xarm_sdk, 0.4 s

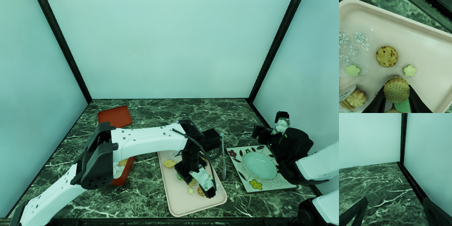R 352 -434 123, 96 -24 -15, -24 -97 -2, 94. L 163 -78 28, -12 -10 -99, -55 84 -1, 39. Camera -87 1 580, 76 1 -65, 0 -100 -1
right.set_servo_cartesian([352.4, -433.8, 123.1, -174.2, -81.4, -19.9])
right.set_gripper_position(850)
left.set_servo_cartesian([162.8, -78.3, 28.0, -179.2, -8.8, -147.0])
left.set_gripper_position(351)

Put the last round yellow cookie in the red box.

right.set_servo_cartesian([352.6, -433.7, 123.4, -174.0, -81.4, -20.0])
left.set_servo_cartesian([199.5, -43.1, 132.0, -170.4, -10.4, -145.0])
left.set_gripper_position(247)
